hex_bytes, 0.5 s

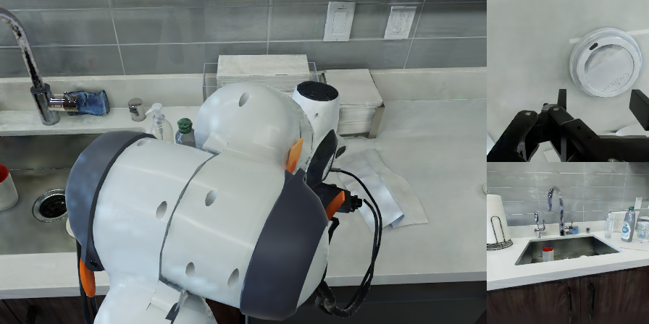R 121 794 612, -1 100 2, -100 -1 9, 66. Camera 862, 0 72 70, 100 0 0

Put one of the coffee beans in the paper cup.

6996749907ED80393B96D
